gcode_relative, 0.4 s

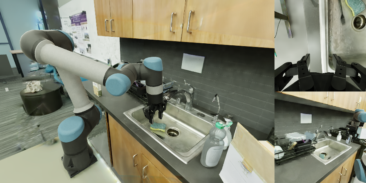R 333 -240 288, 10 -4 -99, 99 -13 11, 50. Camera -130 -598 695, 62 67 -41, 73 -68 0

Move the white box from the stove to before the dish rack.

G91 G1 X-23.3 Y-56.0 Z43.8 A0.7 B0.9 C-5.6 S49.6
